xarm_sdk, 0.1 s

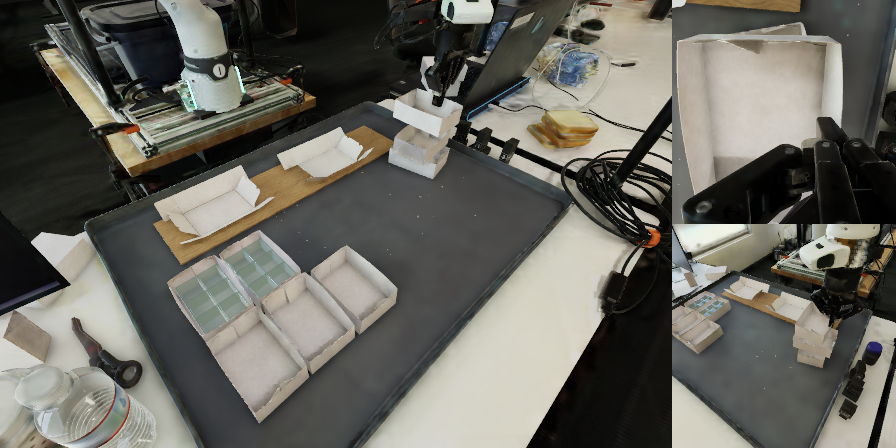R 542 284 138, -1 -1 -100, -7 100 0, 2. Camera 919 -362 469, -52 47 -72, 66 75 1
arm.set_servo_cartesian([541.9, 283.5, 137.6, -179.7, -0.4, -176.0])
arm.set_gripper_position(21)

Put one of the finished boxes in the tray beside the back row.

arm.set_servo_cartesian([560.3, 256.9, 136.9, -180.1, -0.3, -176.3])
arm.set_gripper_position(0)
